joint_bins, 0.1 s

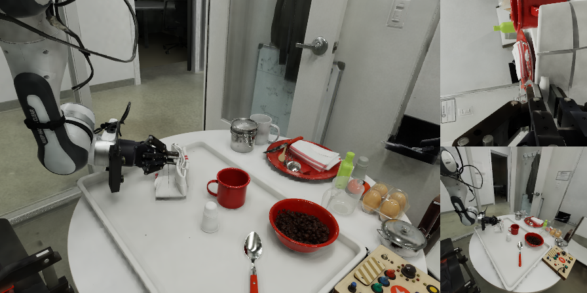R joints 42 66 2 -93 -96 101 75, 609 243 89, 78 -60 -16, -6 18 -98, 9. Camera 140 -341 559, 65 58 -50, 69 -72 6

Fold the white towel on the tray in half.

128 128 128 128 128 128 128 0
